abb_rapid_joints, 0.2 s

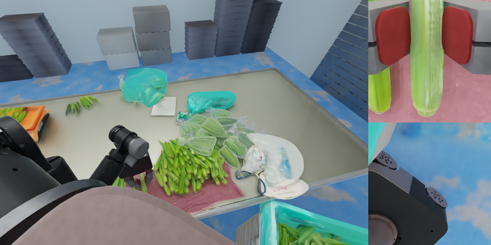R joints -107 88 -69 134 10 -118 -145, 144 -562 67, 0 0 -100, -79 -61 0, 106. L joints -77 -110 109 -122 25 113 -57, 233 392 32, 0 0 -100, 77 -64 0, 19. Torso joints 204. Base. Head 30 48. Camera 66 41 860, 57 34 -75, 51 -86 -1
T_ROB_R: MoveAbsJ [-107.3,87.7,-68.5,134.1,9.8,-118.2,-144.6], vmax, fine, tool0;
T_ROB_R: g_MoveTo 106.0;
T_ROB_L: MoveAbsJ [-76.8,-109.7,108.8,-122.5,24.8,113.4,-56.6], vmax, fine, tool0;
T_ROB_L: g_MoveTo 18.6;
Set_torso [203.7];
Set_base [0.0,0.0,0.0];
Set_head [30.1,48.1];

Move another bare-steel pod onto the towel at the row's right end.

T_ROB_R: g_MoveTo 105.8;
T_ROB_L: MoveAbsJ [-73.9,-110.3,109.9,-121.8,25.8,110.2,-57.4], vmax, fine, tool0;
T_ROB_L: g_MoveTo 18.0;
Set_base [-0.1,-0.1,0.0];
